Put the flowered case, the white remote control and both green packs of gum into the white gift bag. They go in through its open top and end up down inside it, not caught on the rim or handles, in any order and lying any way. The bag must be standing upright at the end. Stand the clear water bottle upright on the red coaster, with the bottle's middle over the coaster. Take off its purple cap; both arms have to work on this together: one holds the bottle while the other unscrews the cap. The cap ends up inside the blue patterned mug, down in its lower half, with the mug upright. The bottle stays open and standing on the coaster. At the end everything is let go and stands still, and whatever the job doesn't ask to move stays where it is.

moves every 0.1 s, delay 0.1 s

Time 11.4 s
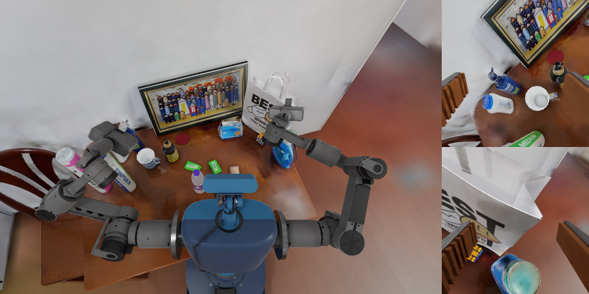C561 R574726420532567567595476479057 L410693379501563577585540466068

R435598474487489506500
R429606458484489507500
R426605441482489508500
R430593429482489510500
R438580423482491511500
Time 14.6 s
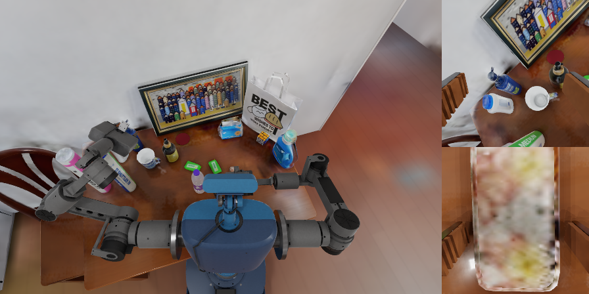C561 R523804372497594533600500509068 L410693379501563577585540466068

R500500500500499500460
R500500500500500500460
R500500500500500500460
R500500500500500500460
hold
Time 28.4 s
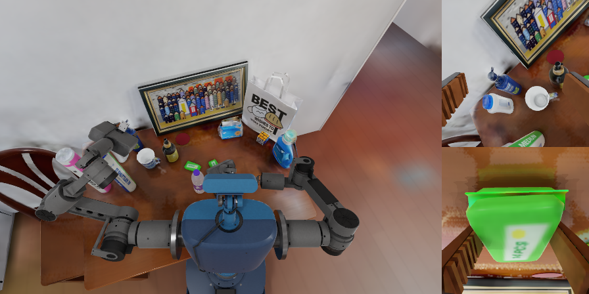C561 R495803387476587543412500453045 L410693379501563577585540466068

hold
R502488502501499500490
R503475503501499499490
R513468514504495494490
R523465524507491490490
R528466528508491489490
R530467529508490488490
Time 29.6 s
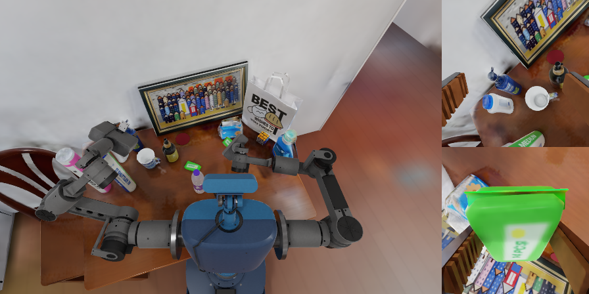C561 R520770410492582557440542432045 L410693379501563577585540466068

R533465522505491486490
R534463521505491486490
R533463518505491486490
R536462517505491486490
R535462516504491486490
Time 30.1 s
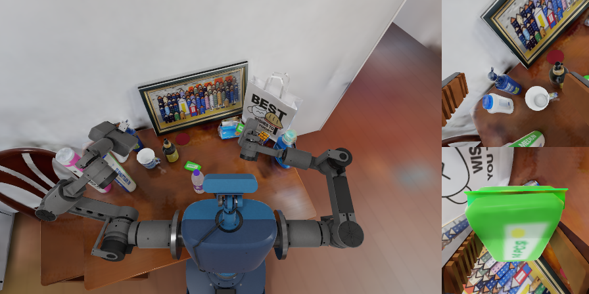C561 R538750420502576564469562428045 L410693379501563577585540466068

R535461514503491486490
R535460511503491485490
R536460509503491485490
R536460508502491486490
R537459506502492486490
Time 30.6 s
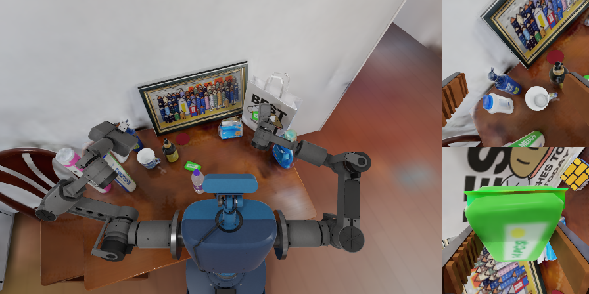C561 R559727427512570570505570429045 L410693379501563577585540466068

R536459503502491485490
R537459501501491485490
R537459499501492485490
R537460496500492485490
R537461494500492485490
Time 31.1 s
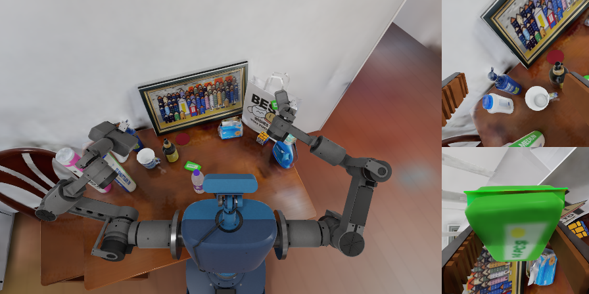C561 R577707426519565573536565433045 L410693379501563577585540466068

R533464493500492487490
R530468492499493488490
R523475493499495491490
R518481494500496493490
R510490497500498496490
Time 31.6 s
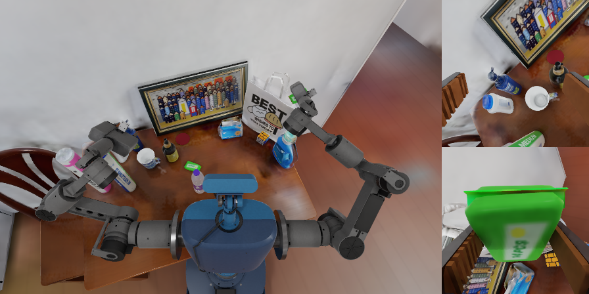C561 R592691423523561575557554438045 L410693379501563577585540466068

R502498500
hold
hold
hold
R500503506501498497490
R501509521501494489490
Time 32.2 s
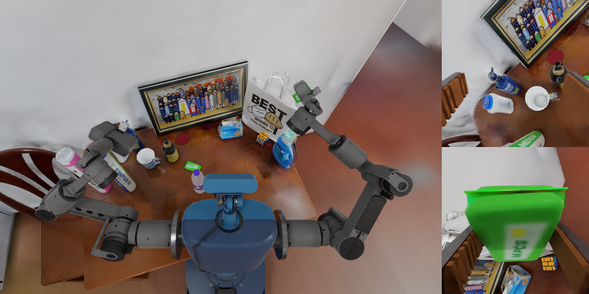C561 R593692425524560576561552440045 L410693379501563577585540466068

R501517535501490480490
R499523540501488475490
R496522535501489477490
R496517522500493485490
R498506508500498494490
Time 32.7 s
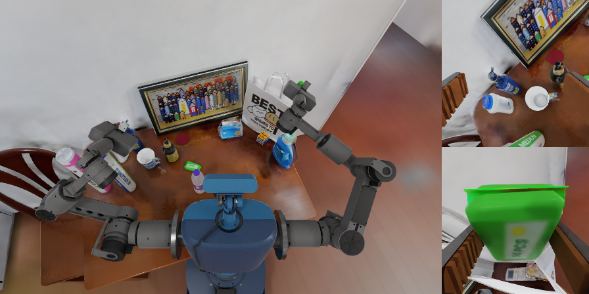C561 R592701441530550582584527453045 L410693379501563577585540466068

hold
hold
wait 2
R497514502
R492538505
R491542505
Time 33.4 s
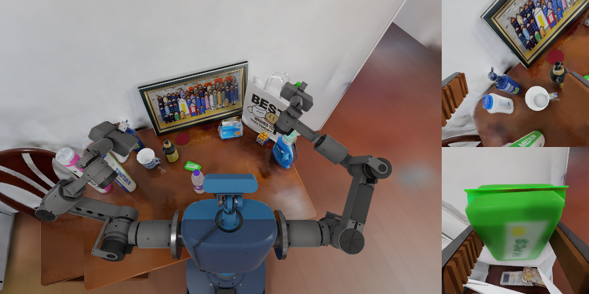C561 R589711442530549582585525454045 L410693379501563577585540466068

R495521502
R499505501
hold
hold
hold
R500500500500499500514
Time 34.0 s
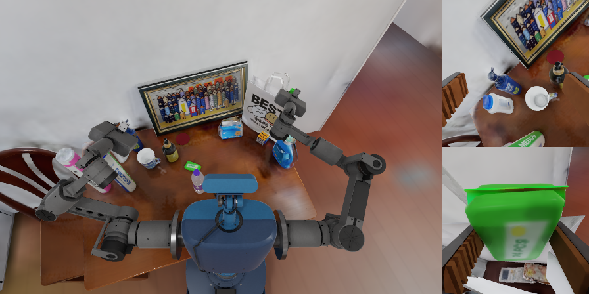C561 R588714443530549582585525454045 L410693379501563577585540466068

R500500500500499500507
hold
hold
hold
hold
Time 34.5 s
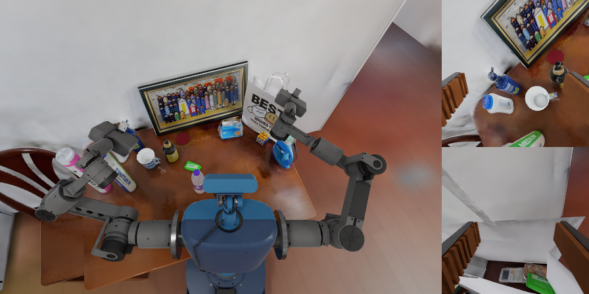C561 R589714443530549582585525454052 L410693379501563577585540466068

hold
hold
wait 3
R501493496500501502500
R504477486500502507500
R506461475500502511500
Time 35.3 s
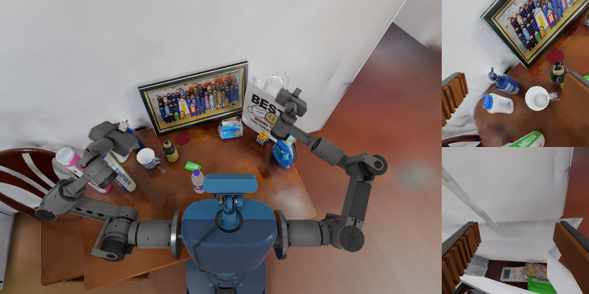C561 R589710440528550582584529454052 L410693379501563577585540466068

R506454468500502512500
R504458467500501512500
R501472476500500508500
R501490490
R501498498
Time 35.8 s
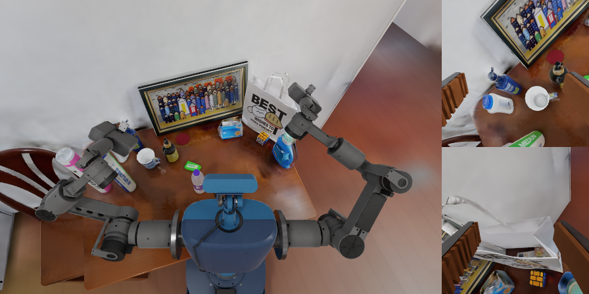C561 R591693427521554581577542452052 L410693379501563577585540466068

hold
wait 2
R493508501499499502500
R474529504495495506500
R449557503489490513500
R427581496484488520500
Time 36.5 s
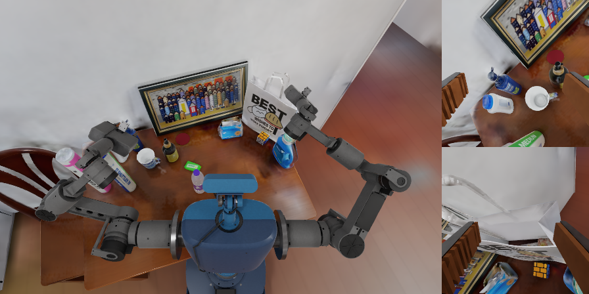C561 R576710428504565576574548454052 L410693379501563577585540466068

R411597482478488525500
R399605462472489529500
R394600442468492533500
R394589425463496535500
R401569415460501534500
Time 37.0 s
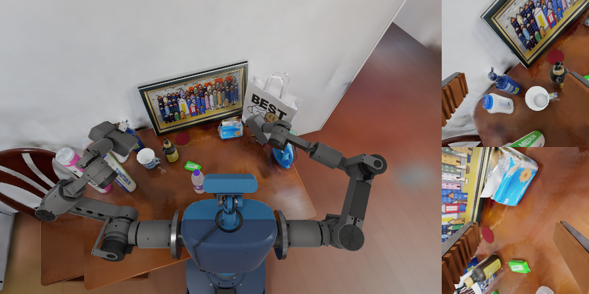C561 R526757405454582534551556435052 L410693379501563577585540466068

R411549411458504531500
R424532417458506527500
R438515428461508523500
R453506443467508518500
R467501460475507513500
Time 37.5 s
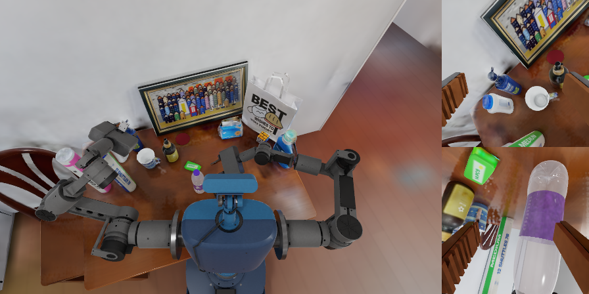C561 R488772364419557489521512403052 L410693379501563577585540466068

R482499477485504507500
R495500492495501502500
hold
hold
hold
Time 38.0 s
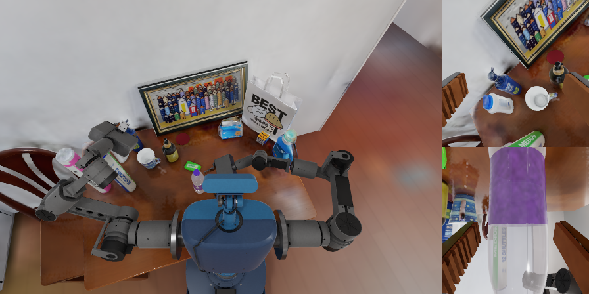C561 R483772358415550485518500402052 L410693379501563577585540466068

hold
R500500500500500500516
R500500500500500500516
hold
hold
hold
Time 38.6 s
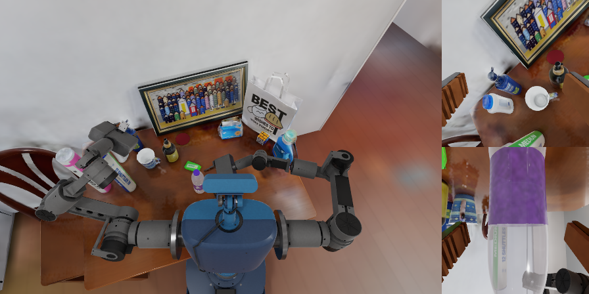C561 R482773358415550485518500402068 L410693379501563577585540466068

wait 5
R487507499
R464520494
R460521489
R480510491
R495502496
hold
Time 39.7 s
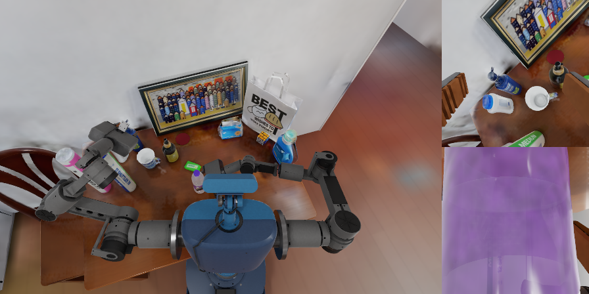C561 R470779355415550484518500402068 L410693379501563577585540466068

hold
hold
hold
R500500500500500500460
R500500500500500500460
R500500500500500500460
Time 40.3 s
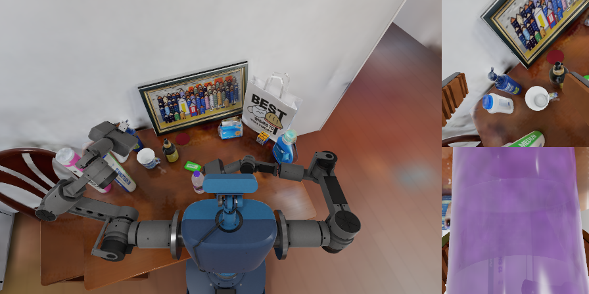C561 R470779355415550484518500402060 L410693379501563577585540466068

R500500500500500500460
R500500500500500500460
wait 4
L503502500499501501500
L512508502495505505500
L524516503491511509500
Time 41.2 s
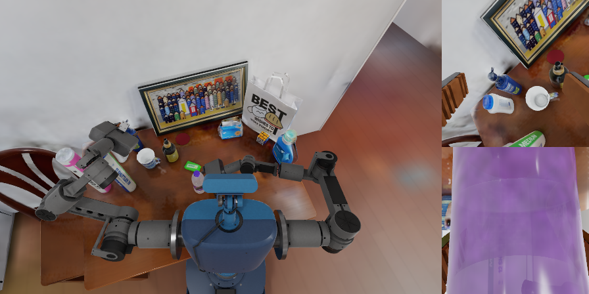C561 R470779355415550484518500402060 L412694380501565576582542462068

L536523502488515512500
L544531500484519515500
L551538496481523516500
L557543490480525516500
L561548484479528515500
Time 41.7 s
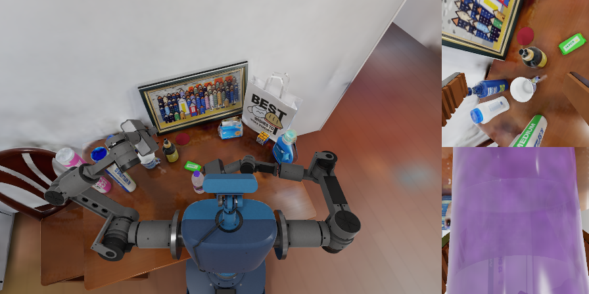C561 R470779355415550484518500402060 L437712379505586551547543423068

L560549478479529514500
L556548472479528512500
L552545468480526509500
L546541466481523507500
L536533469485519505500
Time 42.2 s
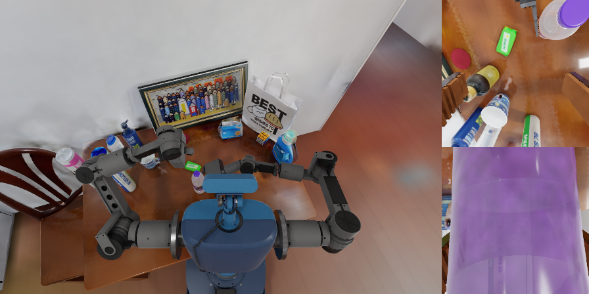C561 R470779355415550484518500402060 L466736364503599512494512401068

L527524474488515503500
L515513485493509502500
L505505494498503501500
hold
hold
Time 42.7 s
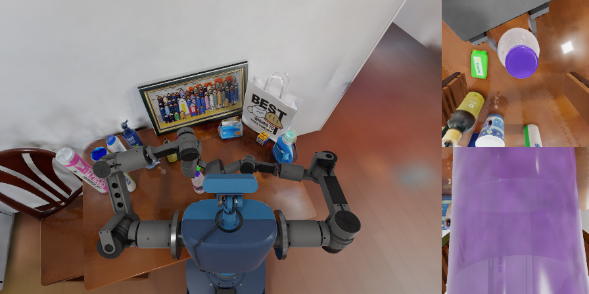C561 R470779355415550484518500402060 L473743357500600500479500402068

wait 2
L501502498
L504505495
L504505495
L502502497
L500501499
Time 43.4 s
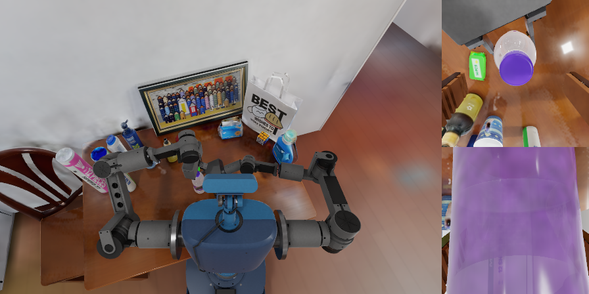C561 R470779355415550484518500402060 L474744355500600500479500402068

hold
hold
hold
L500507501
L500520501
L500523500
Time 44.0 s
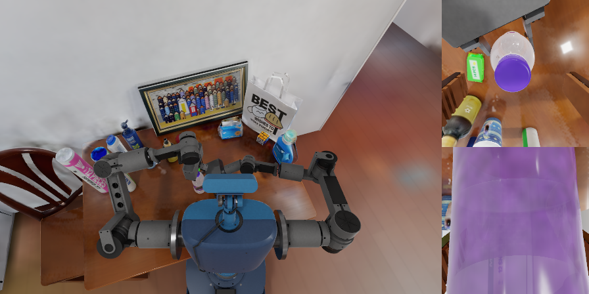C561 R470779355415550484518500402060 L475749355500600500479500402068

L500511499
hold
hold
hold
hold
L500500500500500500460
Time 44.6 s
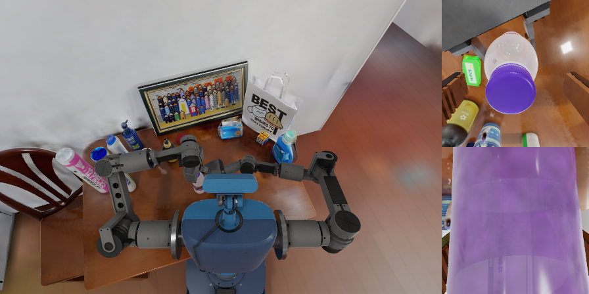C561 R470779355415550484518500402060 L475752354500600499479499402068

L500500500500500500460
L500500500500500500460
L500500500500500500468
L500500500500500500471
L500500500500500500472
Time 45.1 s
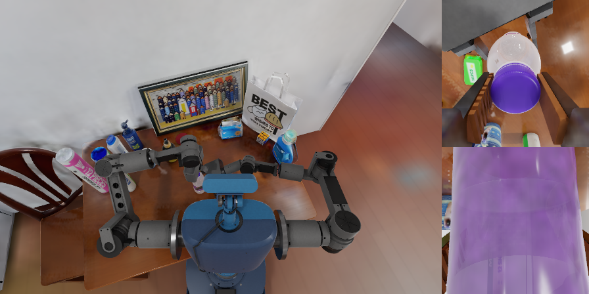C561 R470779355415550484518500402060 L475752355500600500479500402029

L500500500500500500472
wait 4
L500500500500483500490
L500500500500466500490
L500500500500458500490
L500500500500453500490
L500500500500459500490
L500500500500466500490
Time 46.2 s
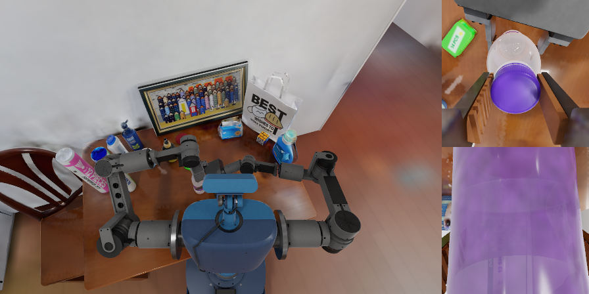C561 R470779354415550484518499402060 L475752355500600500555500416029

L500500500500475500490
L500499500500481500490
L500499500500482500490
L500499500500482500490
L500499500500482500490
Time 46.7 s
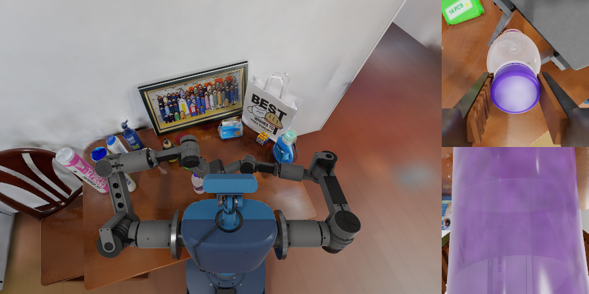C561 R470779354415550484518500402060 L475752355500600500584500446029

L500499500500482500490
L500498500500482500490
L500498500500482500490
L500499500500482500490
L500499500500482500490
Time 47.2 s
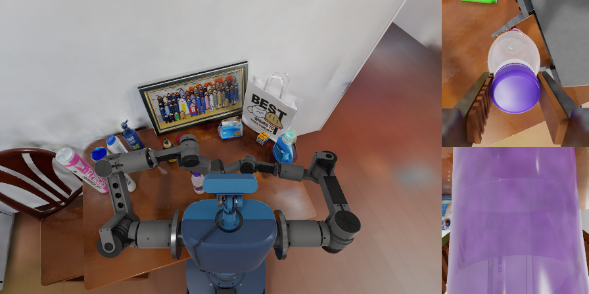C561 R470779354415550484518500402060 L475751355500600500598500480029

L500499500500482500490
L500499500500482500490
L500499500500469500490
L500500500500455500490
L500500500500453500490
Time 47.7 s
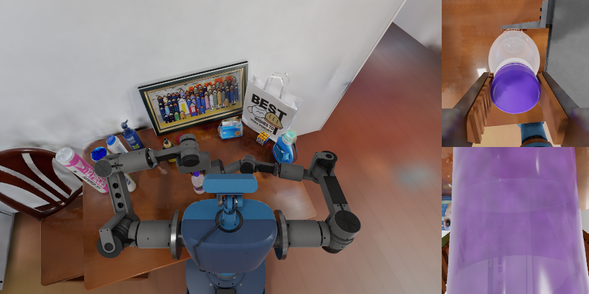C561 R470779354415550484518499402060 L474750355501600500593499537029

L500500500500454500490
L500500500500475500490
L500500500500497500490
hold
hold
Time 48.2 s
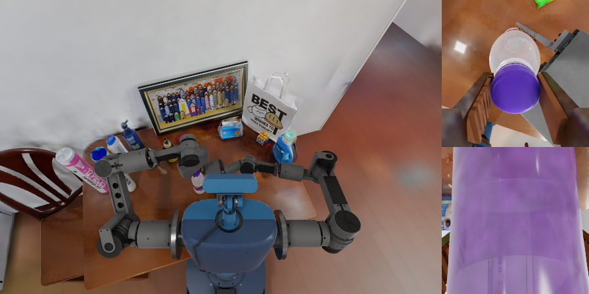C561 R470779354415550484518499402060 L474750355500600500571500570029

L500499500
L500498500
L500498500
L500498500
L500498500
hold
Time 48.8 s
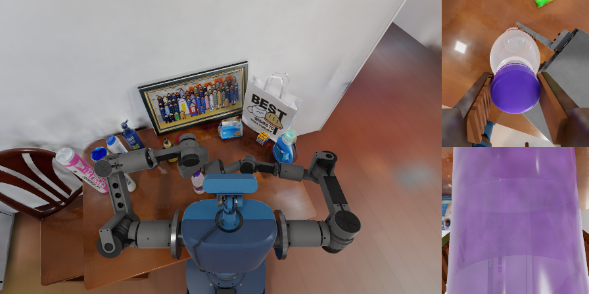C561 R470779354415550484518499402060 L474749355500600500571500570029

hold
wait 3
L500488500
L500476500
L495467505503501496490
L490462509505503493490
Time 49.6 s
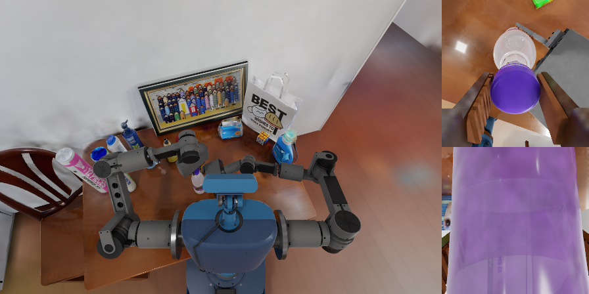C561 R470779354415550484518500402060 L474740355502600501572497569029

L485467512508504491490
L481474514510505489490
L480478512511506489490
L482480511511506489490
L482482510512505489490
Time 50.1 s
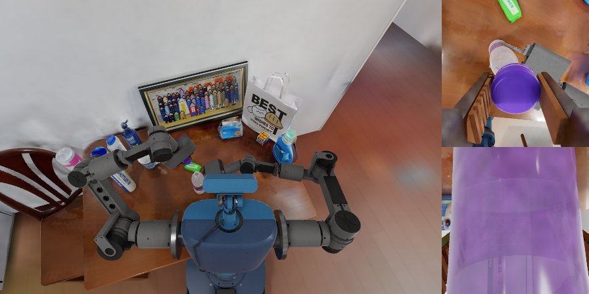C561 R470779354415550484518500402060 L464725362524595520576469556029

L483484508512505490490
L484485506512505490490
L485487504513505491490
L487489503512505492490
L490491502511504493490
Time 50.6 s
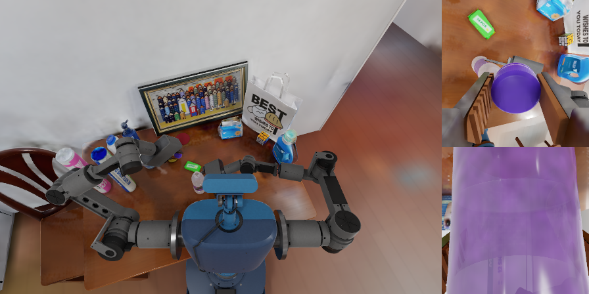C561 R470779354415550484518500402060 L457719364541584536575447540029

L492493501509503495490
L494495500507502496490
L497497500503501498490
hold
hold
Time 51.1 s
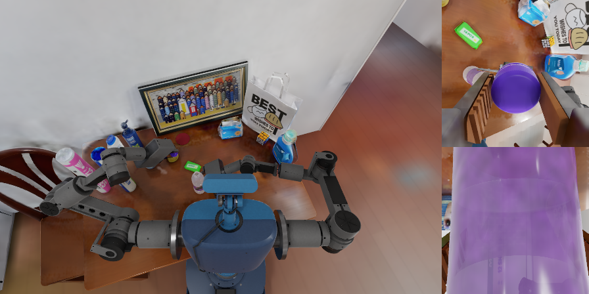C561 R470779354415550484518500402060 L454717365547577543573439531029

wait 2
L497503504
L489512514500499503490
L478523526500497507490
L468535535500496511490
L459546539499496514490
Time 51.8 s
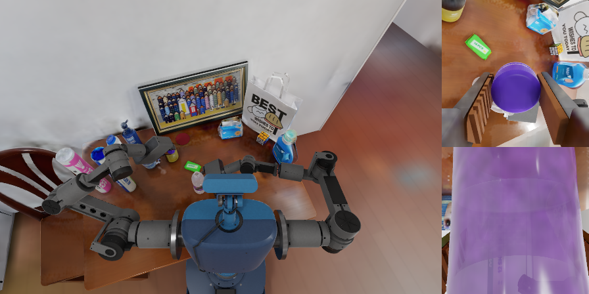C561 R470779354415550484518500402060 L445726375537581545578446533029

L451555538497497517490
L446562533496497519490
L444565525495498520490
L443564517493499520490
L448559509493499518490
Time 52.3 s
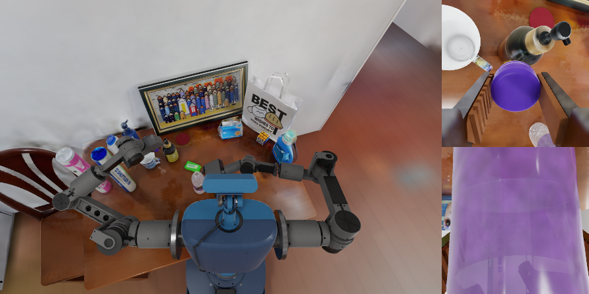C561 R470779354415550484518500402060 L416758391504592538590480539029

L456549502494500516490
L467535499495501513490
L480521498497501507490
L493508499
L499502500
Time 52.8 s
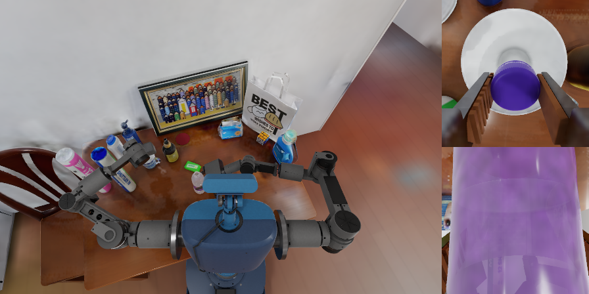C561 R470779354415550484518500402060 L401774391487594531592500539029

hold
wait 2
L498515506
L496544515
L495550514
L497525505
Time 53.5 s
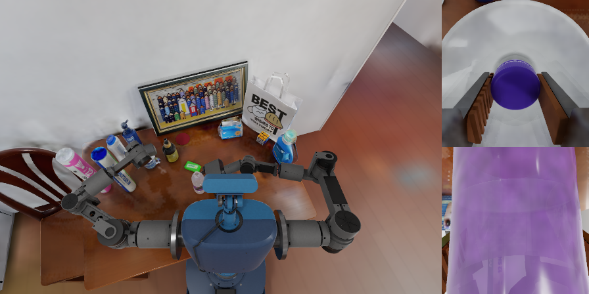C561 R470779354415550484518500402060 L399789395487594531592500539029

L499506500
hold
hold
hold
L500500500500500500514
L500500500500500500510
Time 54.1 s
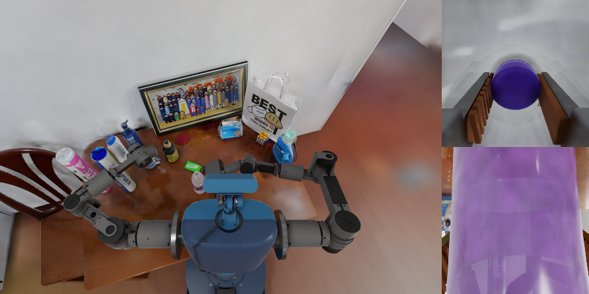C561 R470779354415550484518500402060 L399790395487594531592500539035

hold
hold
hold
hold
hold
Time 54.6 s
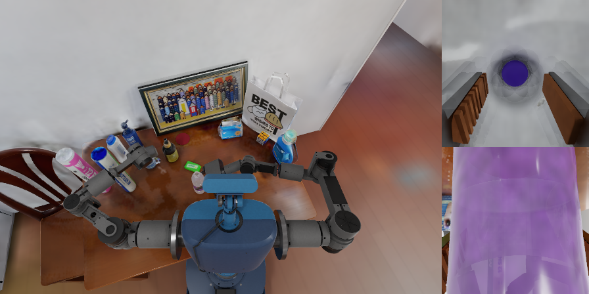C561 R470779354415550484518500402060 L399790395487594531592500539039

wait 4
R500500500500500500514
R500500500500500500510
R500500500500500500505
hold
hold
